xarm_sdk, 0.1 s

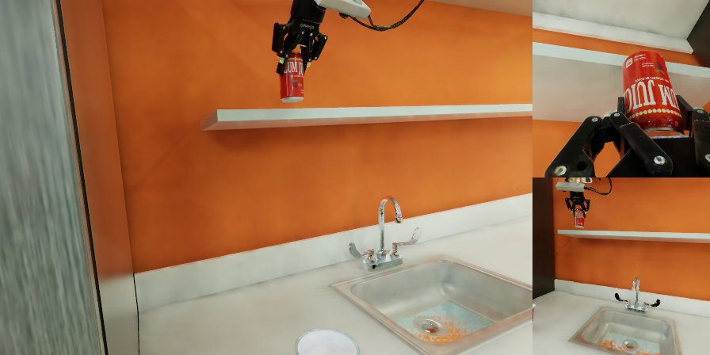R 643 118 594, 46 14 -88, -24 97 3, 58. Camera -35 466 450, 92 -37 -13, -38 -92 -6
arm.set_servo_cartesian([643.3, 117.9, 594.2, 178.3, 28.6, -167.0])
arm.set_gripper_position(560)

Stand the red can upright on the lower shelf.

arm.set_servo_cartesian([691.7, 105.7, 599.9, 179.5, 29.6, -168.4])
arm.set_gripper_position(167)
